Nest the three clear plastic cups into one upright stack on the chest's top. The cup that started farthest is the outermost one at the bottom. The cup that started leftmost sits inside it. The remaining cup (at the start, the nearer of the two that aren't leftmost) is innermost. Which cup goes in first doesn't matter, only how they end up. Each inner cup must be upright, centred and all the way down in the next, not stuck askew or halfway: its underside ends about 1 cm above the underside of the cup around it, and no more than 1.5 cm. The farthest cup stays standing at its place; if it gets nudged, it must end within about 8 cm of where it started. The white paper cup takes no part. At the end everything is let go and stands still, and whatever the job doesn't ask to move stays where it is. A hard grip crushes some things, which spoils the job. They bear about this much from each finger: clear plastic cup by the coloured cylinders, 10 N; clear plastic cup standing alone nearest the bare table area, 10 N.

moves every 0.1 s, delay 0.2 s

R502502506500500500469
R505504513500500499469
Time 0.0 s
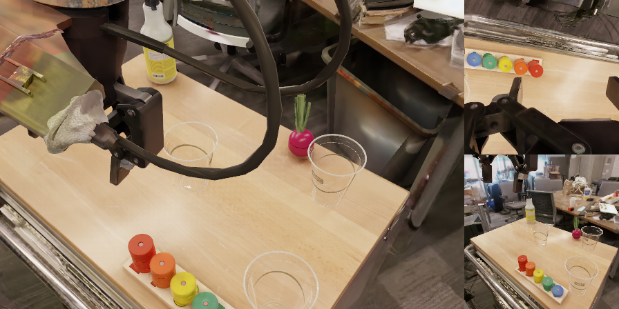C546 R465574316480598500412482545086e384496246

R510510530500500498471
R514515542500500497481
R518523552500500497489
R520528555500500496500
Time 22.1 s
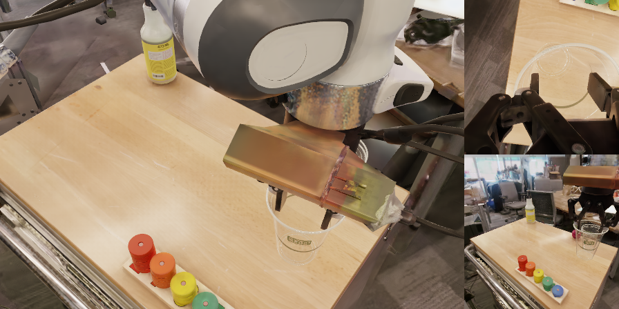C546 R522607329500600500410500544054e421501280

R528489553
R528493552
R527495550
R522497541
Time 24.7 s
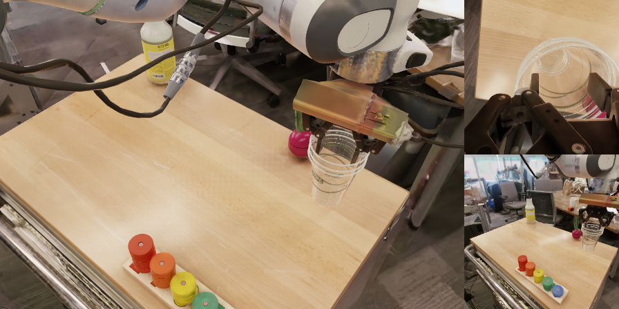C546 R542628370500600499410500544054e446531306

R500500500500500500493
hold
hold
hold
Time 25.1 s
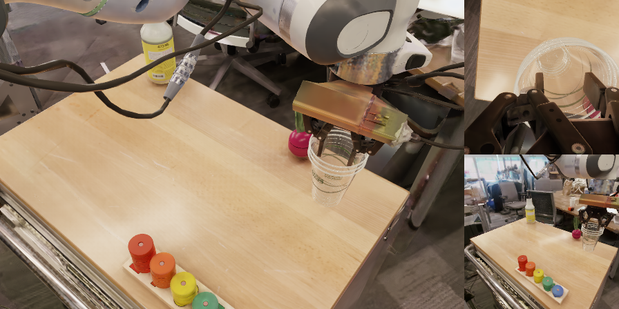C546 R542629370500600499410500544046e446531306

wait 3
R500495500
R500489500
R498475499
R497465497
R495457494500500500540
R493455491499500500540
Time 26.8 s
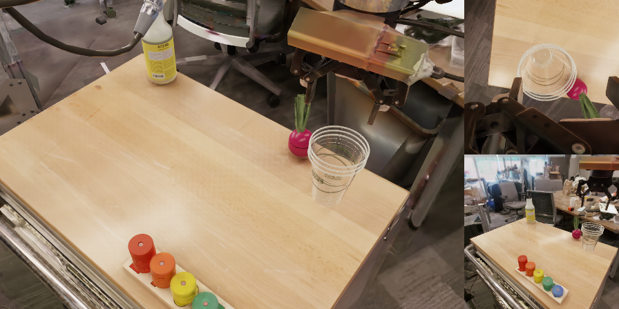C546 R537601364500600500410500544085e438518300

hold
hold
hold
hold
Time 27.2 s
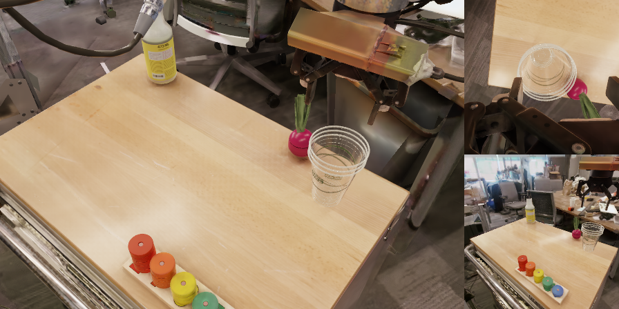C546 R537601364500600500410500544085e438518300

hold
hold
hold
hold
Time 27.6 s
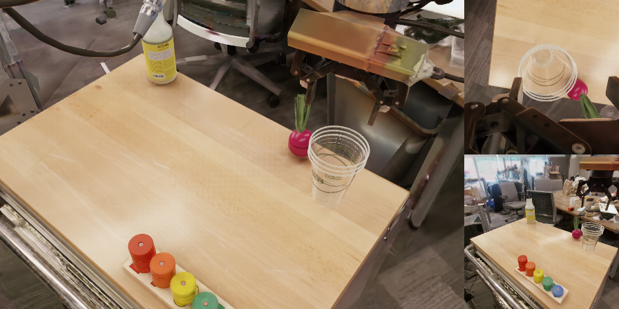C546 R537601364500600500410500544085e438518300

hold
hold
hold
hold
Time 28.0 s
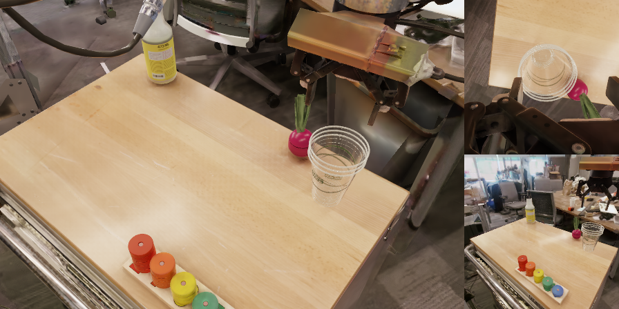C546 R537601364500600500410500544085e438518300

done
